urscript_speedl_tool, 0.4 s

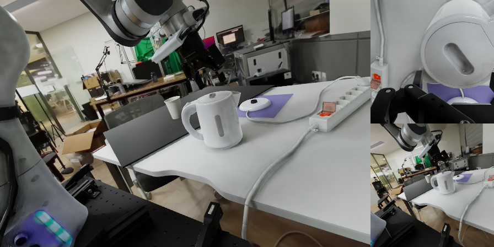R 57 113 571, 27 96 -1, -65 19 74, 89. Camera 307, -10 34 93, 96 29 0

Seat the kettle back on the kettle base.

speedl(in_tool([0.052, 0.051, -0.019, 0.12, -0.12, 0.66]), a=5)
rq_move(1)
